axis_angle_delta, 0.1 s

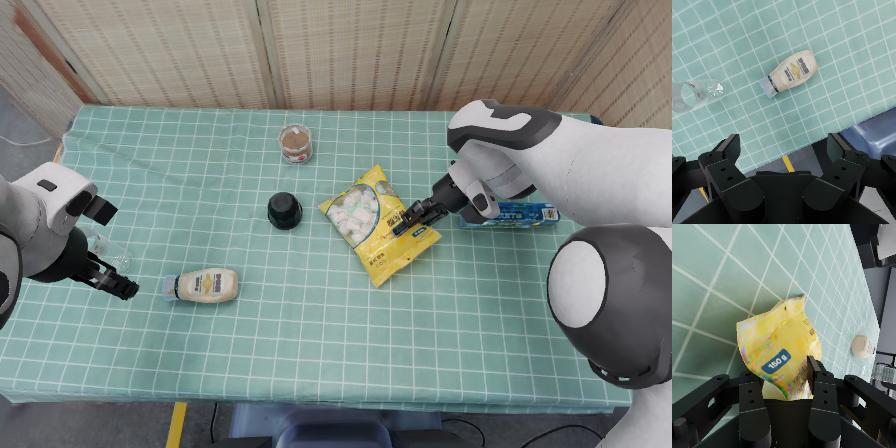R 511 -184 55, -34 68 -65, -24 61 76, 40. L 361 307 299, 0 0 -100, -49 -87 0, 85. Camera 200 -30 858, 38 0 -92, -4 -100 -1

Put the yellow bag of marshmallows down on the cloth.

right position: -0.1 0.0 3.9; rotation: -0.68 0.74 -0.04 0.7; gripper: 0.0
left position: 0.0 0.0 0.0; gripper: 8.5
